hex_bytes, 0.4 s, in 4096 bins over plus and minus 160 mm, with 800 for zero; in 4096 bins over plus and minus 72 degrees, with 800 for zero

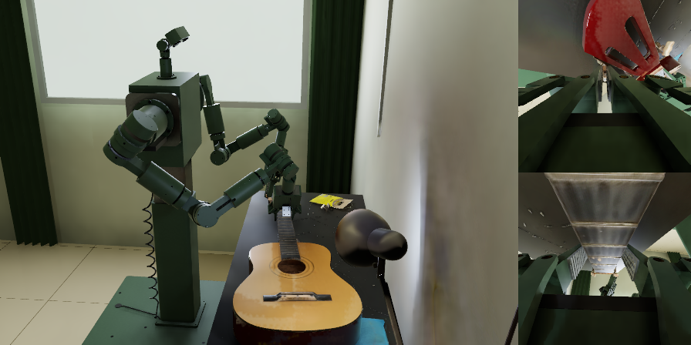R 92 805 1722, -2 76 65, -100 0 -4, 51. L 39 815 1967, -21 66 -72, 63 -48 -62, 5. Camera 891, 0 34 94, 100 0 0

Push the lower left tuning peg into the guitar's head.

8008008008008008007918317D07DE73473C828FFF
